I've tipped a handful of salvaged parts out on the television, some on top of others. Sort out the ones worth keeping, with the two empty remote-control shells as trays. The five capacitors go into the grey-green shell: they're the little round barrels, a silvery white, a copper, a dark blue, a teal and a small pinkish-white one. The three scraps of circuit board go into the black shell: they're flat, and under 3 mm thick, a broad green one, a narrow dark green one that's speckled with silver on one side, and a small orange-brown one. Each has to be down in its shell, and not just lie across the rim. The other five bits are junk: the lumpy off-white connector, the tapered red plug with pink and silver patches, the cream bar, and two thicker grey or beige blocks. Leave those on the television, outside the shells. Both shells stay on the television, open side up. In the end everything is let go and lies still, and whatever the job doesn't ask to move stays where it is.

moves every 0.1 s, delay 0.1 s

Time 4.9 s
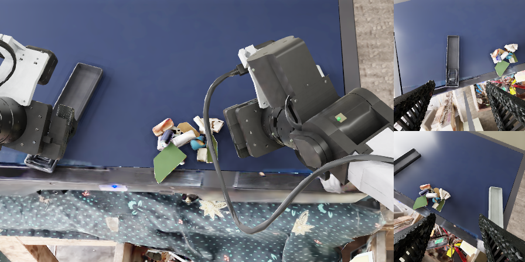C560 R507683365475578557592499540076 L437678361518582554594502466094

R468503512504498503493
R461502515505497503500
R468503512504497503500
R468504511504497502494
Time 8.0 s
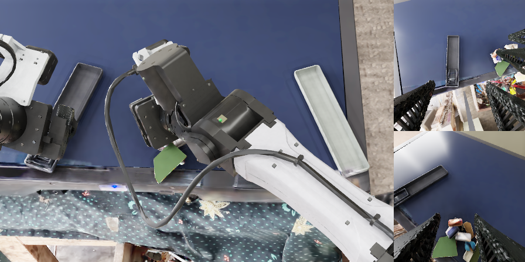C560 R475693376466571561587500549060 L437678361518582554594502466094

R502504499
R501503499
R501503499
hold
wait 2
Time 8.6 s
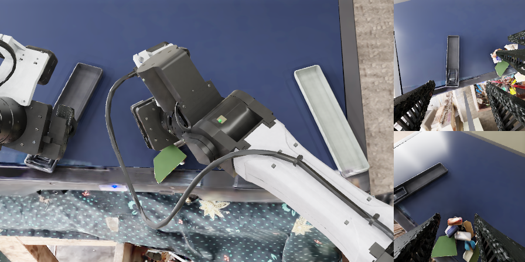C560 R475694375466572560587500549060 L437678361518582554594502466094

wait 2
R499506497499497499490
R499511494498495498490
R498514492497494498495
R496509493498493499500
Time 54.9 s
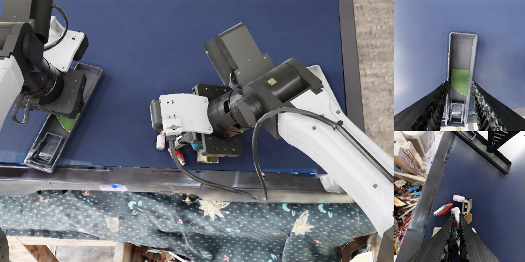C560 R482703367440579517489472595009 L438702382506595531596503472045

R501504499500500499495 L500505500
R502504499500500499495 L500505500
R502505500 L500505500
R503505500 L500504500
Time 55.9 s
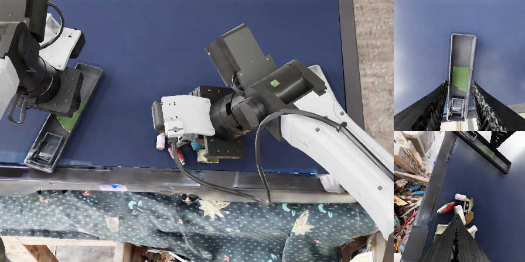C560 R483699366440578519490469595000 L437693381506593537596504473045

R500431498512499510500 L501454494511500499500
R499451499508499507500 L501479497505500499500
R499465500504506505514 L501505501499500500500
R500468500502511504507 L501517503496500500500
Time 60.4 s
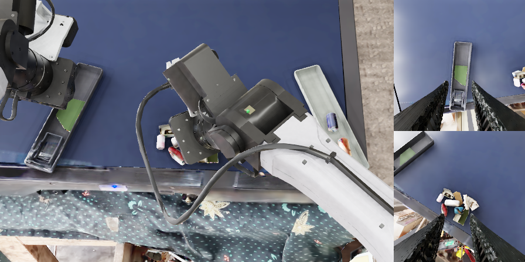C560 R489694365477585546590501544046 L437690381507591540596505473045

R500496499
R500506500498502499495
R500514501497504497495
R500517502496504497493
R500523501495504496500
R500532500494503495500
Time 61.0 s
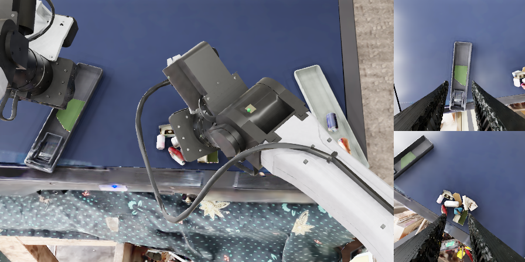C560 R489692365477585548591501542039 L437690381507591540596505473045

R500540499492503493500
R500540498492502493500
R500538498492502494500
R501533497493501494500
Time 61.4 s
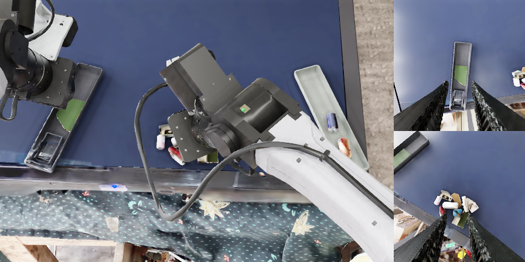C560 R489696366480586546592500540038 L437690381507591540596505473045

R500531497494501495500
R500533497493501494500
R500533497493501494500
R500532497493501495500
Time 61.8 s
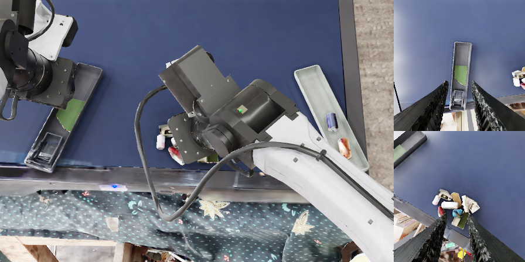C560 R489698366480587546592500540038 L437690381507591540596505473045

R501528496494501495500
R501524496495501496500
R501524496495501496500
R501525496495501496500
R501524496495500496500
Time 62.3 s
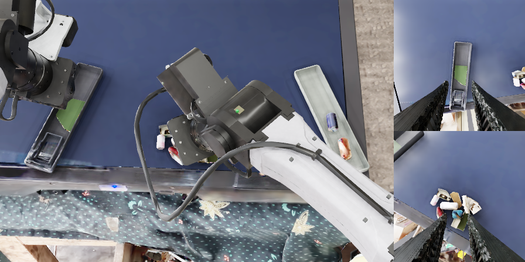C560 R489700366481588545592500539038 L437690381507591540596505473045

R501519496496500496500
R501511496497500497500
R500502497
R499497499
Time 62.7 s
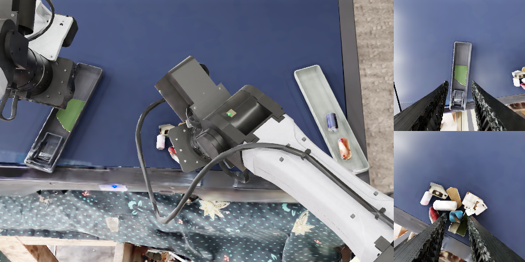C560 R490707365485590540592498539038 L437690381507591540596505473045

R498495501
R498495502
R499497501
hold
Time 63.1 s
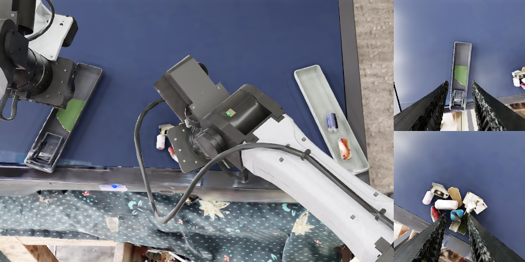C560 R489705365485590541592498539038 L437690381507591540596505473045

hold
hold
R500501500500500500495
R500501500500500500495
R500501500500500500492
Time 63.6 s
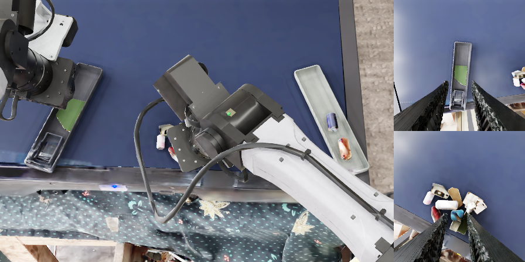C560 R489705365485590541592498539035 L437690381507591540596505473045

R500501500500500500492
R500501500500500500492
R500501500500500500492
R500501500500500500492
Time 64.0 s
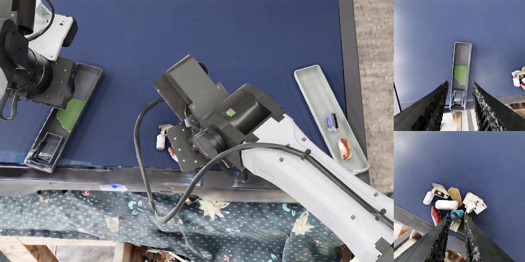C560 R489705365485590541592498539023 L437690381507591540596505473045

R500501500500500500492
R500501500500500500492
R500501500500500500492
R500501500500500500493
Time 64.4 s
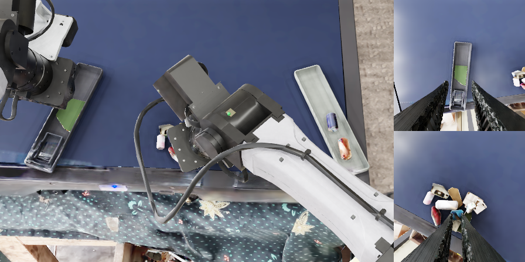C560 R489705365485590541592498539016 L437690381507591540596505473045

R500501500500500500495
R501486499502500502506
R502471498505500504500
R502456497507500507500
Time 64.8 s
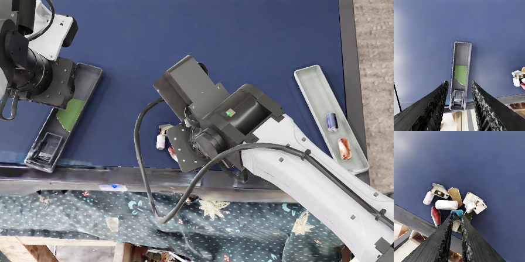C560 R489705365485590541592498539016 L437689381507591540596505473045

R502457498506500506500
R501443499509500509500
R501432499511500510500
R502421498512500512500
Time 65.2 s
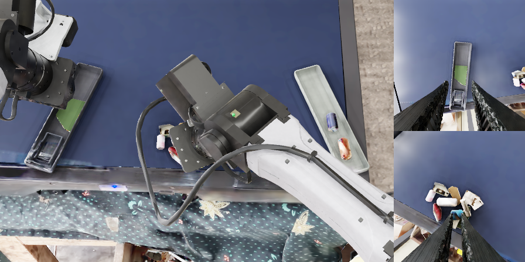C560 R490700364483589543592499539016 L437689381507591540596505473045

R501431499511500510500
R501447499508500508500 L514496496501498499500
R500461500506500506500 L528493492503497498500
R501467500505500505500 L537490490504495497500
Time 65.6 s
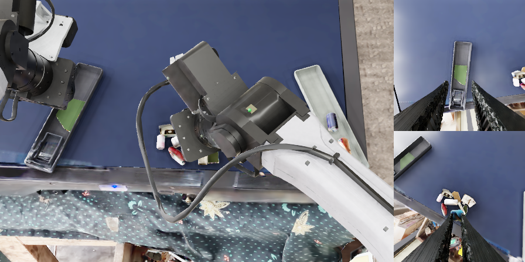C560 R490691364479585548592501539016 L439690379507592539597503475045

R514468506505501505500 L543488492506495498500
R528468513505502504500 L540488495506493498500
R539471519505502503500 L537492496505491498500
R534476518505501503500 L522496500504492499500
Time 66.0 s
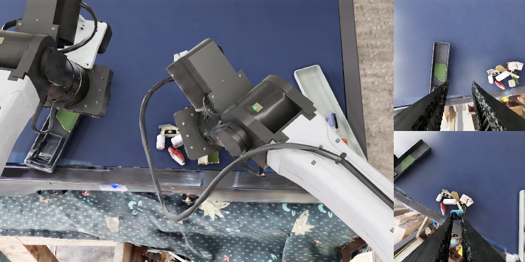C560 R495688366480585549593501537016 L455686375511590542597500477045

R533482520504500503500 L523498499504491500500
R530484519504499503500 L526498499504491500500
R534483521504499503500 L533497497504491499500
R526480517505498504500 L527496498504493499500
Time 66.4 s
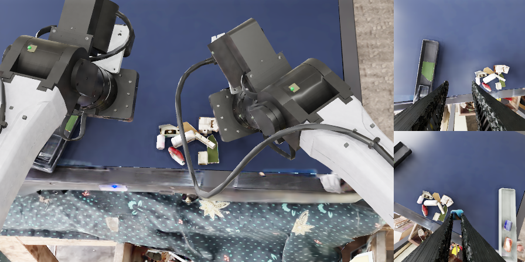C560 R505689371483585549594499533016 L463687373510589544598498482045

R529478519506499504500 L525497499504492499500
R529478519506498503500 L525497499504491499500
R534480521505498503500 L531498498504491499500
R527480517505498503500 L526498499504493500500
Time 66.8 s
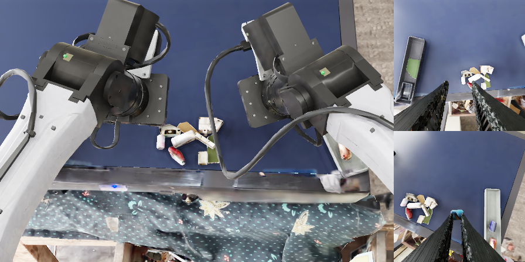C560 R515689376485585550595498531016 L473686370510589545599496486045

R529481518505499503500 L528499500504493500500
R528483518505498503500 L528499503504491499500
R530484519505498503500 L531500504504491499500
R527484517505498503500 L527503505503492500500
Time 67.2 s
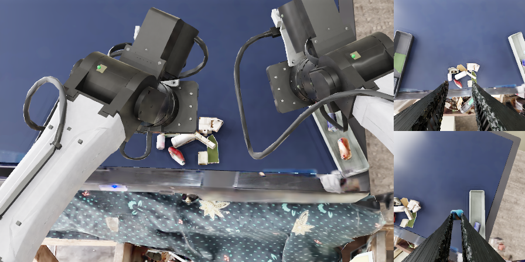C560 R527689382487585550596498528016 L485683366511587548599492491045

R519491515503498502500 L520517506500493503500
R509497511502497502500 L512527508498494505500
R505502510501496502500 L509530508497495506500
R503505510500496502500 L509528508497496506500
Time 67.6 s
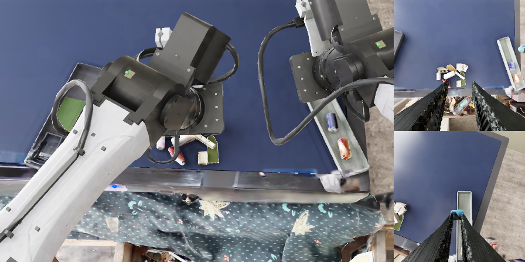C560 R532689384488585551596497527016 L491686366510587548599491495045

R505508511500497501500 L508523507498497505500
R505510512 L506520506499497505500
R504511512499498501500 L505520505499497505500
R504511512 L505521506498497506500
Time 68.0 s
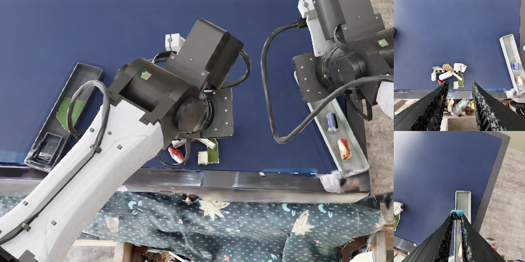C560 R534691385489586550596496528016 L493688366509587548600491497045

R504511512 L506523506498498506500
R504508511500498502500 L505523506498498506500
R502505510 L502521504498498506500
R501505509500498502500 L501517505499499506500
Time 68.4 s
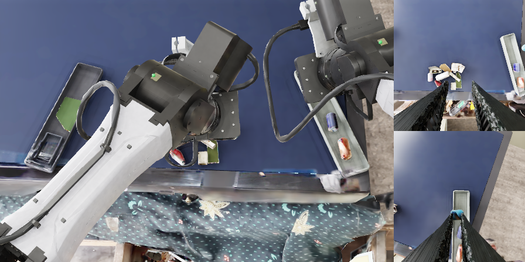C560 R535693386490587548596496527016 L495690366508588547600491498045

R500504509500498502500 L500516505499499506500
R500502509501498502500 L500517505499499506500
R500501508501498502500 L500517505499499506500
R501501507 L500517505498499506500
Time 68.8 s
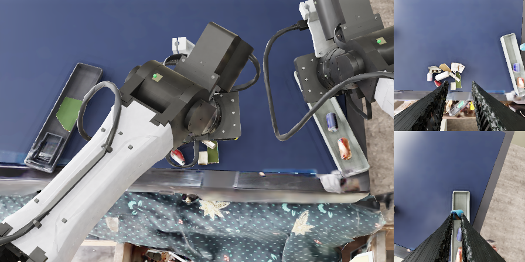C560 R535694386489587548596497528016 L495690366508588547600492498045

R500499506 L500515504498499505500
R499498504 L498509502499499504500
R498498502 L497502499
R499499501 L498498499
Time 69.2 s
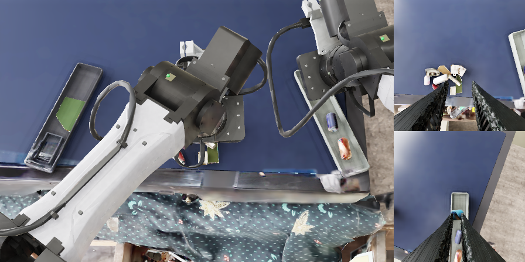C560 R535694388487587548596498529016 L495695368503589546600497499045

L499498499
L499498499
L500498499
L500498500
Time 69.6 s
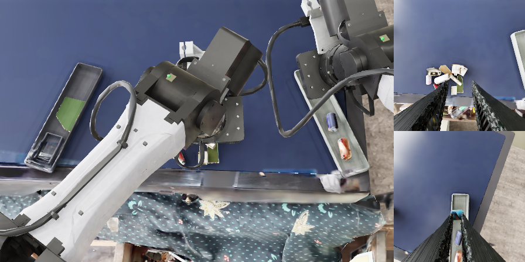C560 R535694388487586549596498529016 L495695367502589546600498499045

L500498500
L500498500
L500498500
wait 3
L499498499503493499500
L498498499506485499500
L497499499509479499500
L496499499511476500500
L494496502514473500500
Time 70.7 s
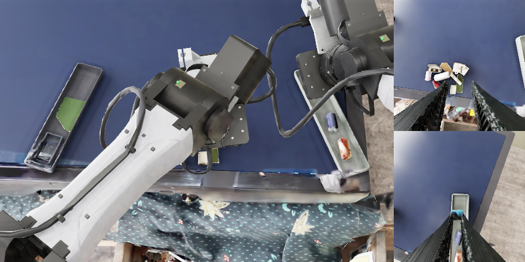C560 R535694388487586549596498529016 L495696366494587549599499514045

L492492505515472500500
R499507506 L491494505514473501495
R499513512 L491497505512477502495
R498517516 L492501504509481503500
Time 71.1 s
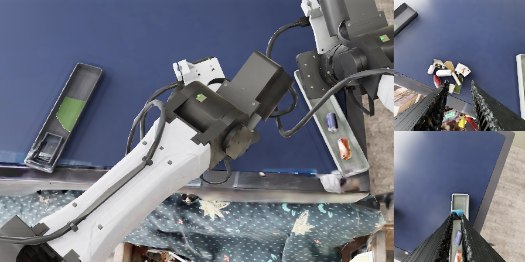C560 R535695388487587548596498529016 L494692366483580558593494536040

R498516518500501500500 L492507503506484504500
R500508514 L492511501502489505500
R501502512 L492511500502490505500
R501501510503501501500 L492510500502490505500
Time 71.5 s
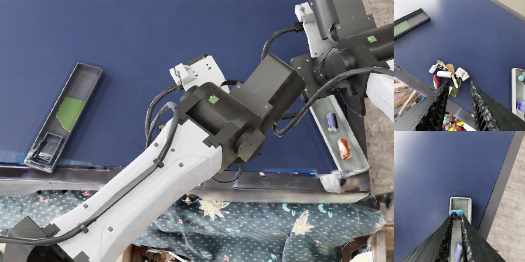C560 R534701391488588546596498529016 L494692367476577560588491546040

R501504509 L493509500502490505500
R501508508 L494510499502490506500
R502512506 L493511498501490506500
R502514504 L493511498501490507500
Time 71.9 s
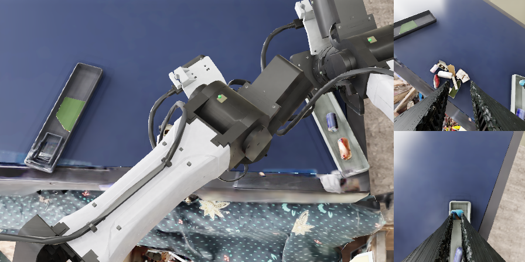C560 R534701393487586549596498529016 L494692368470574560583489554040

R502512504 L493511498500493507500
R503510503 L492511498499495506500
R502508503 L492511497498497506500
R503508503 L493510498498498506500
